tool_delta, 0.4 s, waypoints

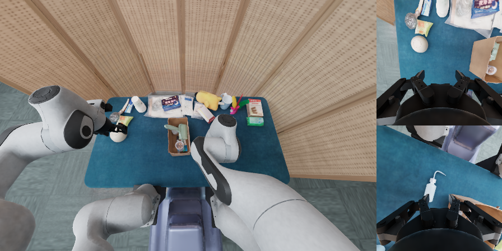R 120 710 122, -8 98 -17, -94 -13 -31, 56. L -362 575 183, 0 100 0, 99 0 11, 85. Camera 865, 1 93 37, 100 -1 0

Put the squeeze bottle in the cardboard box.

R521470587509512532500 L500500500500500500499
